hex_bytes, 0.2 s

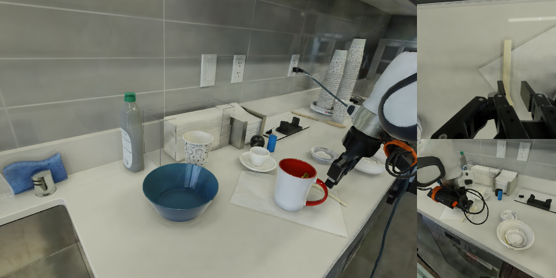R 368 343 503, -13 98 15, -79 0 -62, 27. Camera 393, 3 43 90, 100 -8 0

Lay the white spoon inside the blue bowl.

800800800800800800AED
